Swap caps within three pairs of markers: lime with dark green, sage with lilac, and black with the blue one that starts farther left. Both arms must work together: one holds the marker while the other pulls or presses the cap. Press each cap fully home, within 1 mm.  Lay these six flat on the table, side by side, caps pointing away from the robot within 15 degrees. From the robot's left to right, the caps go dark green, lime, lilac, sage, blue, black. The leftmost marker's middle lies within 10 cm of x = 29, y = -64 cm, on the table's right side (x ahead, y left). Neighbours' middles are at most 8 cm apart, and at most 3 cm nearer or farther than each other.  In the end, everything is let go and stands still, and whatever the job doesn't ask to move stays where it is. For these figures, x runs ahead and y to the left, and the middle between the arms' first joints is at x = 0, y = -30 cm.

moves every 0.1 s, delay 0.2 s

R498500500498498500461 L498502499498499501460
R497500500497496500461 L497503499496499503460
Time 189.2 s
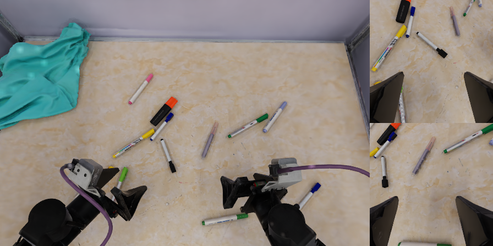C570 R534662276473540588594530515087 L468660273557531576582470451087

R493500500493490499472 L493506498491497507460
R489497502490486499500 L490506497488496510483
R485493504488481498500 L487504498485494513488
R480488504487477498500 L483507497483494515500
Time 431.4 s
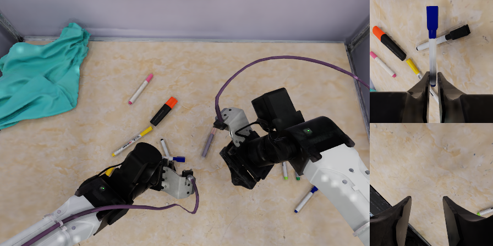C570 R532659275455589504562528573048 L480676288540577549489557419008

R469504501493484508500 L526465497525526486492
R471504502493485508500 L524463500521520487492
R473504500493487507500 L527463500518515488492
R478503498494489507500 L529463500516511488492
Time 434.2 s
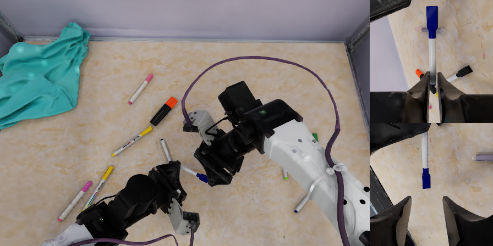C570 R516664275446582483540543581048 L497670281569553549474581448008

L499502500
L499502500
L499502500
L499502500
L499502500
L499502500
R496504500 L499502500
R492507500 L499502500
R489510500500499500500 L499502500
R489513501 L499502500
R491513502 L499502499
R492512503 L500502499
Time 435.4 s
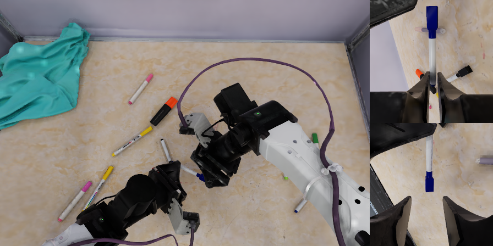C570 R515665274446582481538543582048 L497670281569553549474581448008

R493511502
R494513501
R495515499
R497515498
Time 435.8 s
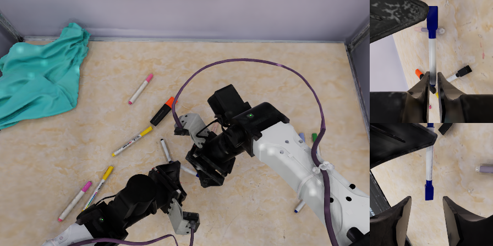C570 R512667275446582482537543583048 L497670281569553549474581448008

R499514497
R501513497
R502512497
R502511497
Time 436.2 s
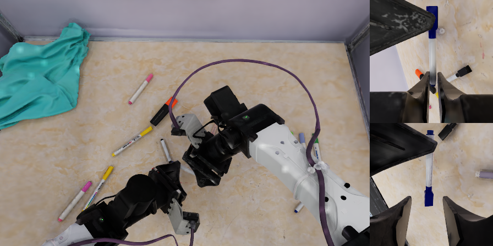C570 R510668275445582482536542583048 L497670281569553549474581448008

R503511496
R503511496
R503510497
R501506499
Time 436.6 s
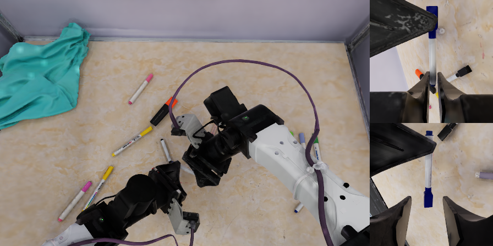C570 R510668275445582483537542583048 L497670281569553549474581448008

R500502501
hold
hold
hold
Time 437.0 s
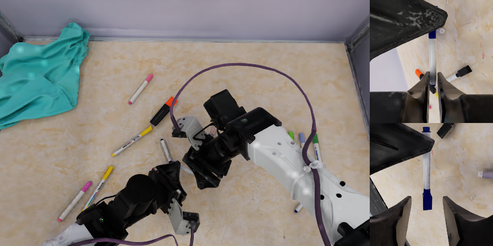C570 R510671274446582482538543581048 L497670281569553549474581448008

hold
R501500500501500500460
R501500500501500500460
R501499500501500500464
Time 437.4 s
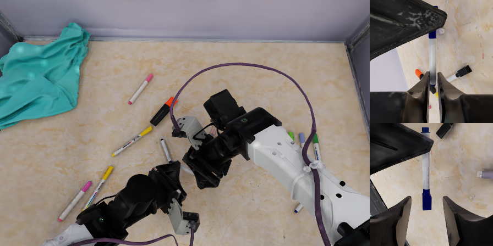C570 R510671274446582482539543582042 L497670281569553548474581448008

R500498500501500500487
R501497501501500500488
R501498501501500500488
R501497501
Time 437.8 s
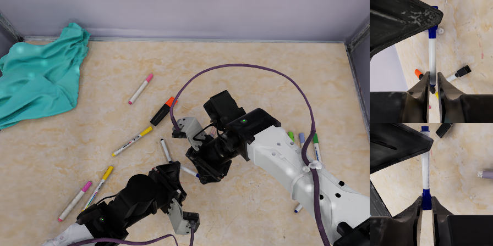C570 R510671274446582482539543582013 L496670281569554548474581447008

R501497500
R501498500
R501498500
R500498500
R501498500
R502498500
R503498499500499500490 L500499500500499501492
R506498497499499499490 L499499499501498501492
R509498496498498498490 L499499499501498502492
R509498496498498498490
R511498495498498498490
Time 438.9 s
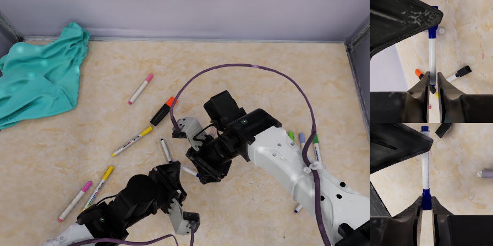C570 R511671274446583482539543582013 L497670281569554549474581448008

R511498495 L498499500500498501492
R512498494 L498499500500497502492
R513498494 L497500500500497502492
R514498494498499498490 L496500501500497502492
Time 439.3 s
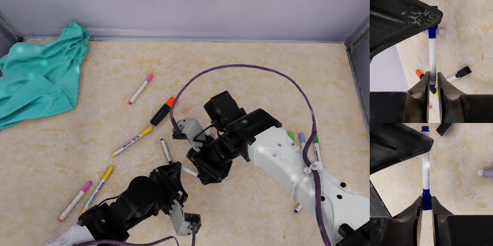C570 R511671273447583482538542582013 L497670280569554549473581448008

R512499495498499498490 L495501501499497501492
R511499495497499498490 L495502500
R511500494497499498490 L495502500
R511500495497500498490 L496502500
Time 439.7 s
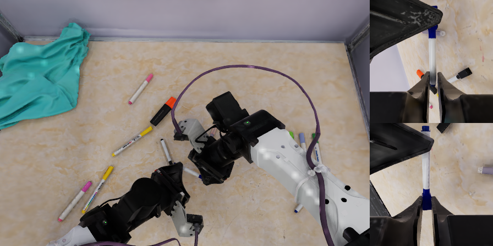C570 R512671273447583483537541583013 L498669280568554550473581448008

R511500495497500498490 L496502500
R511500495497500498490 L497502500
R511500495497500497490 L497502501
R510501495497500497490 L497502501
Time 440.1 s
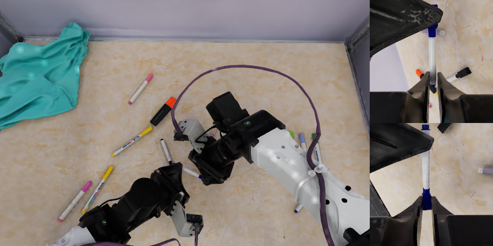C570 R512670273447583482537541583013 L498669280568554550474581448008

R505500496 L499502499
R496499500 L505498499501503498492
R492499503502499503490 L507495499501503496492
R492499504502499503490 L508494500501503496492
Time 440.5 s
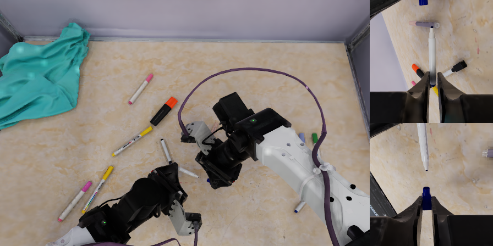C570 R517671271451584479540544581013 L495671280563558552472579446008

R493499504502500503490 L507495500502503496492
R493499504502500503490 L507495500501503497492
R493499504502500503490 L505497499501503498492
R494499502 L503500498
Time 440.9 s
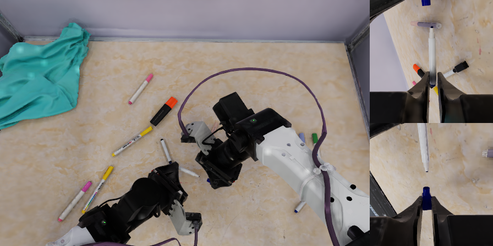C570 R517671271451584479539543581013 L496670280564556552473580447008

R495499500 L501501499
R496499499 L500502499
R498499498 L499502499
R499499498 L499503499
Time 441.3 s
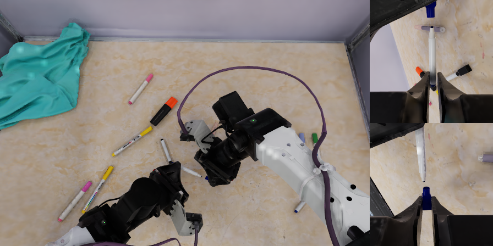C570 R516671272449584481539542582013 L497669280567554551474581448008

L499503499
L499503499
L499503499
L499503499
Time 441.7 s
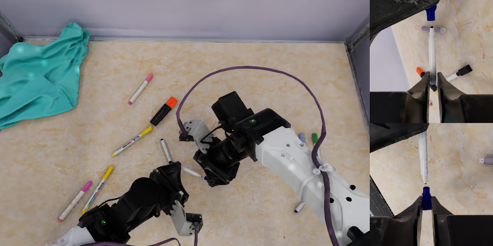C570 R516670272448583481538543582013 L497669280567554551473581448008

L499502500
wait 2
R504501498 L498501500
R506501497 L497502501
R508501496500500501490 L494502502499500500492
R510500497 L492501504499501499492
R508500500 L492501504
R505499503 L495498502
R503499504503503501490 L492495503500502498492
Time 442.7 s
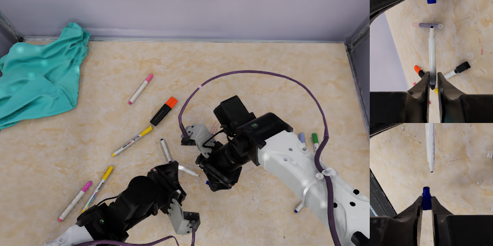C570 R517671269449583479538544581013 L495671281566555551473580447008

R502499502503506500490 L488492506501502498492
R501497498504511500490 L475489512501502498492
R498496498505515499490 L468485515501502498492
R498496500506516498490 L467484515501503498492
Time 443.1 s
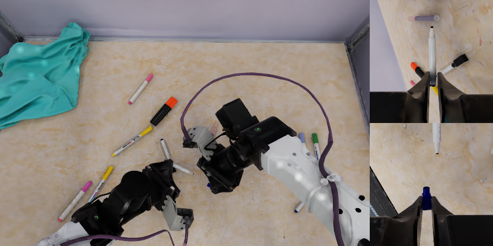C570 R517670268448583481540544581013 L490672283565556550473580446008

R495498500507517496490 L467486512500504498492
R495500501507519495490 L468490510499506499492
R496501501506521495490 L466493509499506500492
R498502506505517496490 L478494504499506500492
